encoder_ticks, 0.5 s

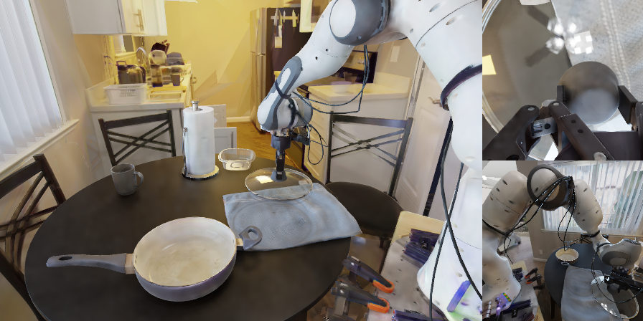R joints -25 45 -6 -100 8 145 -64, 572 -330 76, 2 1 -100, -49 87 0, 55. Camera 109 572 568, 54 -75 -39, -82 -58 -2
1765,2557,1984,906,2142,3701,1322,55

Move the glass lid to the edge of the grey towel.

1715,2648,1983,1101,2126,3590,1259,15
